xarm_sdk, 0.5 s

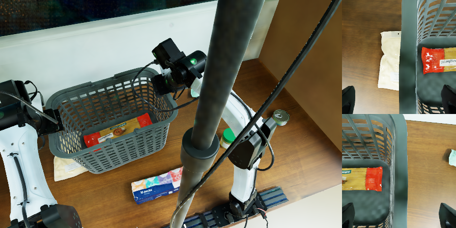R 413 -100 324, 59 6 -80, 10 -100 0, 85. L 378 325 300, 53 11 -84, 13 -99 -5, 85. Camera -110 53 886, 57 -18 -80, -31 -95 0
right.set_servo_cartesian([413.2, -100.4, 323.7, 180.0, -36.7, 5.6])
right.set_gripper_position(688)
left.set_servo_cartesian([378.2, 324.8, 300.3, -176.4, -32.4, 5.4])
left.set_gripper_position(687)

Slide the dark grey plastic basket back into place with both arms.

right.set_servo_cartesian([414.8, -99.5, 319.4, 179.4, -36.5, 5.5])
right.set_gripper_position(686)
left.set_servo_cartesian([378.3, 319.9, 309.6, -177.9, -34.4, 5.6])
left.set_gripper_position(686)
